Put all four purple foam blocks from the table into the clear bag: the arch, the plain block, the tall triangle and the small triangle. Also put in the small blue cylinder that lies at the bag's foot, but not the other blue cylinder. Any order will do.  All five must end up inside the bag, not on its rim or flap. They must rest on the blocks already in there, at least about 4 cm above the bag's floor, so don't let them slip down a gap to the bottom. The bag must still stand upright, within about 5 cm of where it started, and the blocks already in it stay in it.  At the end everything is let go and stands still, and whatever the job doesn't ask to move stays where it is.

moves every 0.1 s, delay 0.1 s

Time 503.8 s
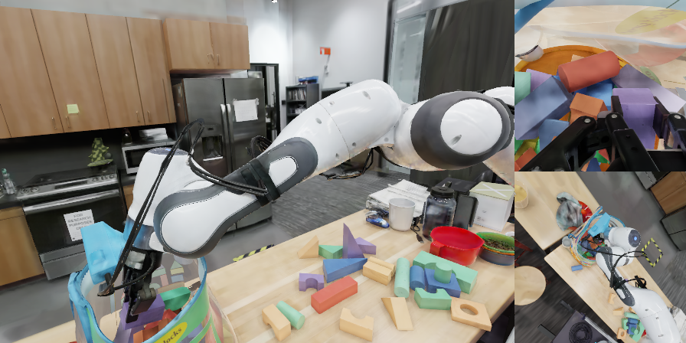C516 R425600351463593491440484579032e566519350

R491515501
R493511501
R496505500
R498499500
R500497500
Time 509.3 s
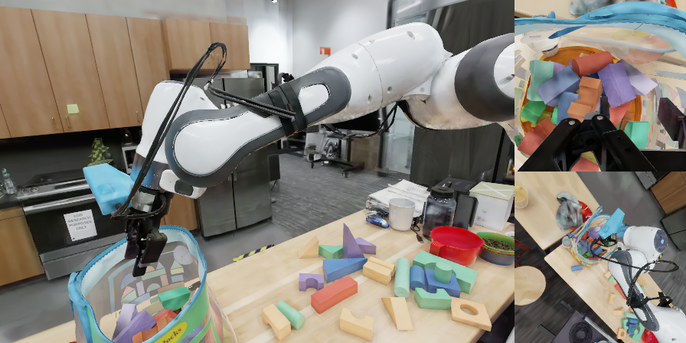C516 R438568349464593491434481573051e580499347

R567469469509487493500
R563480472509488494500
R558487475508490495500
R545494484506493496500
R543498483506493496500
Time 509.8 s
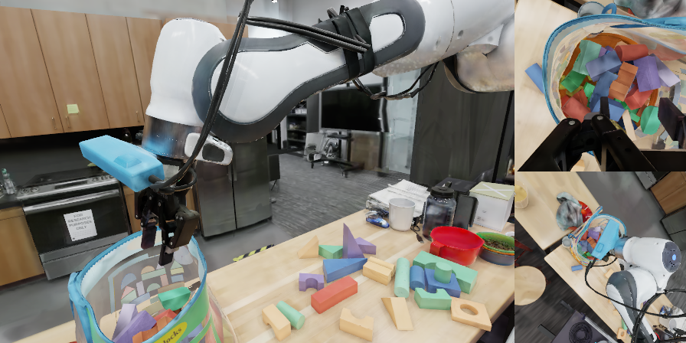C516 R455557336471596494422480559051e593487341

R543500481506493496500
R545501476506492496500
R538501481505494497500
R538504480505493497500
R539509479505492497500
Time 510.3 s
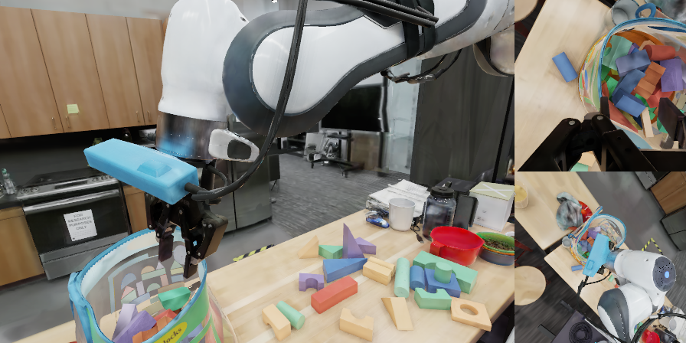C516 R467558325477597496415482549051e602482336

R541513475506491497500
R534511481505494498500
R532517482505494498500
R531522484505493498500
R531529482505491497500
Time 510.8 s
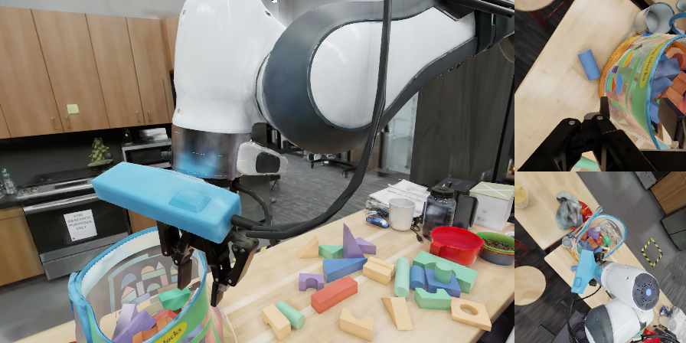C516 R477563316482598498410485540051e606480332

R524523487505493499500
R518528490505493500500
R514533494506492500500
R513540495506491500500
R509533498505492501500
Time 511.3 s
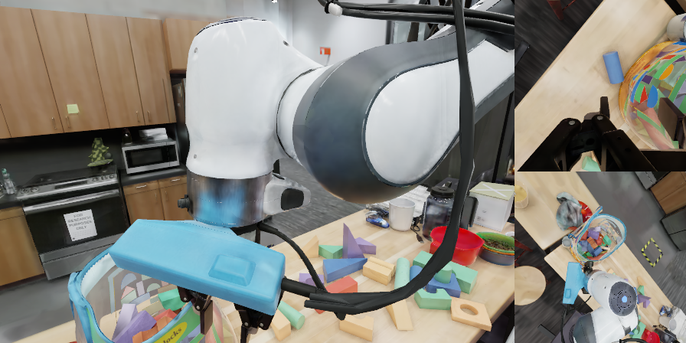C516 R485575309489599500405489529051e606480331

R503538500505492500500
R499542503505491500500
R496548503505490499500
R495541503503492500500
R492542505503491500500
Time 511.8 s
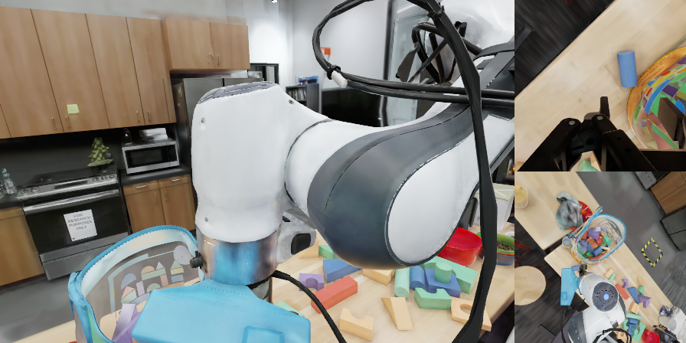C516 R487588308493600503402493520051e602482332

R489543508503490500500
R488547510504489499500
R488539509503492500500
R484540511502494500500
R481541513502495501500
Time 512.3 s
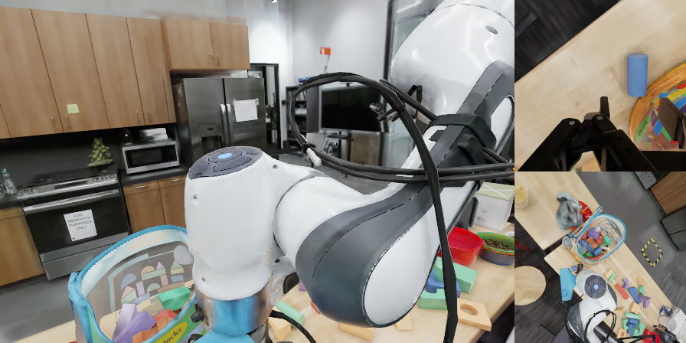C516 R486602310497600504401497510051e593487335

R479543515502495502500
R481537512502496502500
R482534511502497503500
R482529510501498503500
R483525509502498503500
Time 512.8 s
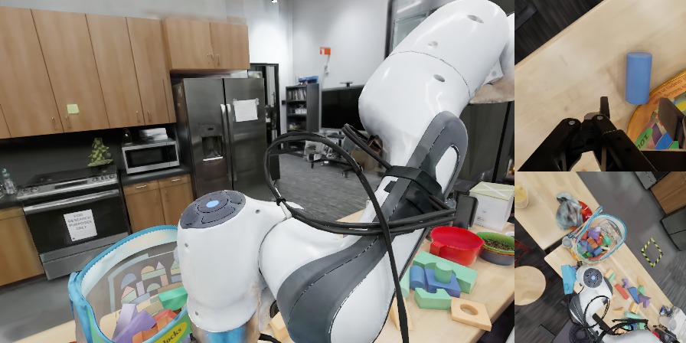C516 R483615314498600504400498507051e585492338

R485522509502498503500
R486519508502498503500
R487516507502498504500
R488514506502499504500
R488513507502499504500
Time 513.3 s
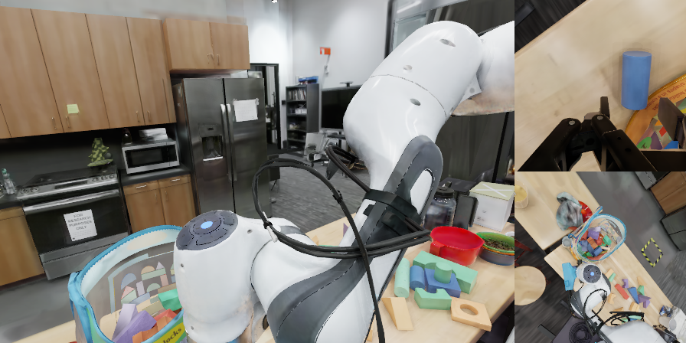C516 R481621315499600504400498506051e581496339

R489512508502499503500
R488513509502499503500
R489511509502499504500
R489509509502499504500
R490506509502499504500
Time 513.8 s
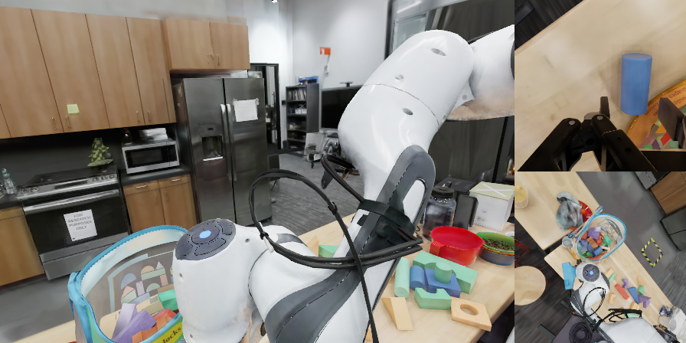C516 R480624315499600504400498506051e580498339

R490505508502500504500
R491504508502500504500
R491504508502500504500
R492504507502500503500
R495503505
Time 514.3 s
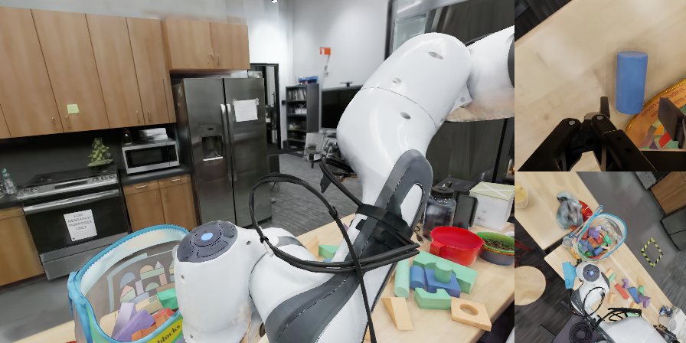C516 R478624317496600505400496505051e579498339

R498501502
hold
hold
hold
hold
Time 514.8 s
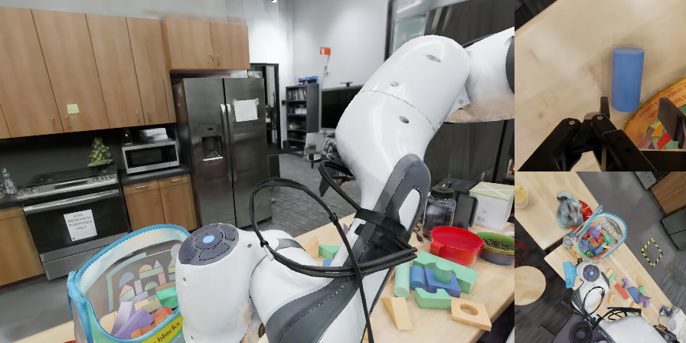C516 R477625317495600506400495506051e579498339

hold
hold
R500504496503499503507
R500509492507499505507
R500517486512499509505
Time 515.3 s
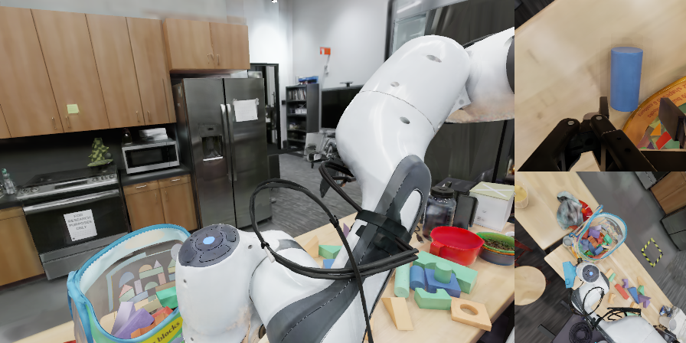C516 R476625318493599509400492506058e578499337

R504524479516498512500
R506526481511498509500
R508525487506499505500
R505523498
R502521506
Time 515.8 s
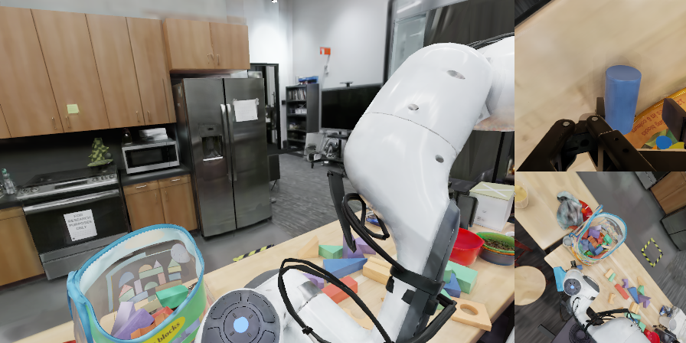C516 R476633312482596522402481503058e576501330

R501520507
R501516503
R500514499
R500512497
R500511497
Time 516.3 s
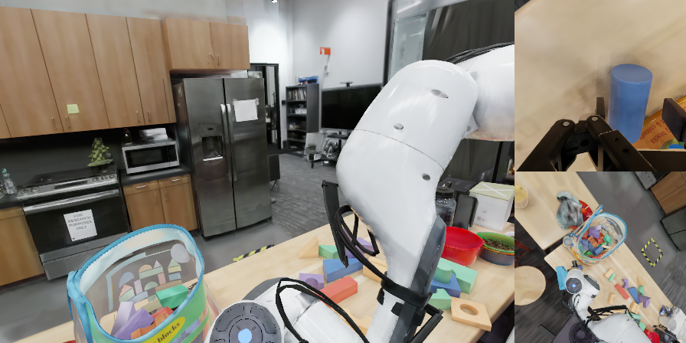C516 R475639315482596522402481503058e573504330

R500512498
R500512498
R499513498
R500510498
R500507497
